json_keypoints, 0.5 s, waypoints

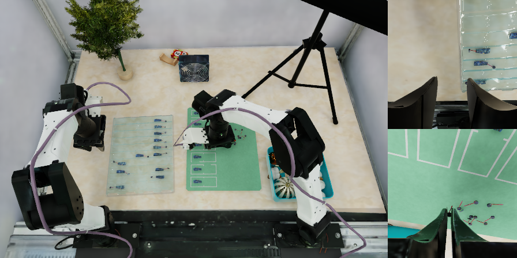R 291 -72 42, -6 2 -100, 97 25 -5, 5. L 258 352 112, 24 -1 -97, -1 -100 1, 40. Camera -155 16 959, 49 2 -87, 0 -100 -2
{"right": {"points": [298.0, -74.6, 162.2, 279.0, -75.2, 43.1, 302.9, -69.1, 41.8]}, "left": {"points": [228.4, 352.4, 228.6, 257.5, 321.7, 112.4, 257.8, 381.3, 112.0]}}

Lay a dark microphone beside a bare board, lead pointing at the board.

{"right": {"points": [211.4, -35.2, 181.3, 199.3, -32.9, 61.5, 218.7, -28.0, 61.3]}, "left": {"points": [228.3, 352.2, 228.6, 257.4, 321.9, 112.3, 257.7, 381.0, 112.0]}}
